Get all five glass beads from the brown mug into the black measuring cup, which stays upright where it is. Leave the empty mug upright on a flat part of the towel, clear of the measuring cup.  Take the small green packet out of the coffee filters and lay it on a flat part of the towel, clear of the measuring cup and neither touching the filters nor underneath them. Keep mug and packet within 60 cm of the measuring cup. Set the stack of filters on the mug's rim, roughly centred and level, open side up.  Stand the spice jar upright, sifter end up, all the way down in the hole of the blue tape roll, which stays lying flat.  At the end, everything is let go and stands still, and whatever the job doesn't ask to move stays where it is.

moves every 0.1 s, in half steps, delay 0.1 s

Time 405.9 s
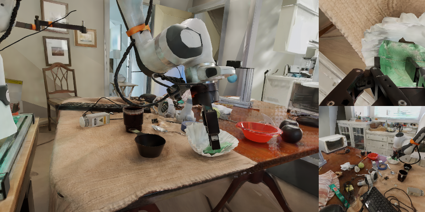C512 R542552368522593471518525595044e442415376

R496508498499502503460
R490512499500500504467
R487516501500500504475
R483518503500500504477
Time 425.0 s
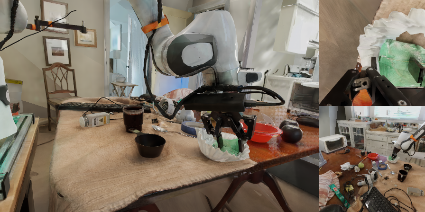C512 R554553370529596506426518565054e445423351

R493504504
R493506504504500507500
R493508504507498512500
R494510506512496516500
R494512506517494520500
R494512506515494517500
R492510507512494512500
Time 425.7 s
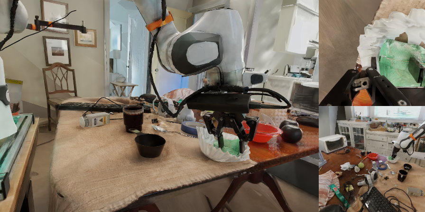C512 R555553369524597508425513565054e445425349

R492510507508496509500
R490510506507496508500
R490510506506496506500
R490510506508496505500
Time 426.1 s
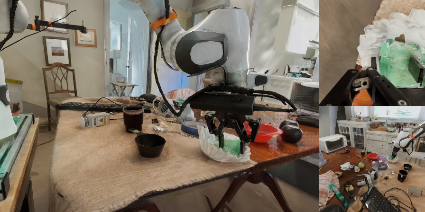C512 R555553369521597510425510566054e446426347

R490510506508496505500
R490510506508496505500
R490510506506496506500
R490510506506496506500
R490510506506496506500
R490510506506496506500
R490510506505496504500
R490510506505496504460
R490510506505496504460
R490510506505496504460
